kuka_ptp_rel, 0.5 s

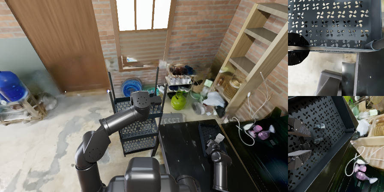R joints 8 -43 -32 -98 -78 51 -47, 415 -664 777, 50 -53 -69, -73 -69 0, 32. L joints -155 3 -115 -79 59 70 -89, 409 9 1201, 7 1 -100, -98 -17 -7, 4. Camera -91 13 1943, 69 -4 -73, -3 -100 2

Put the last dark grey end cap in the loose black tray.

R: PTP_REL {A1 0.31, A2 0.31, A3 1.15, A4 1.37, A5 1.48, A6 -1.27, A7 2.16}
R: GRIP(43.8)
L: GRIP(0.0)
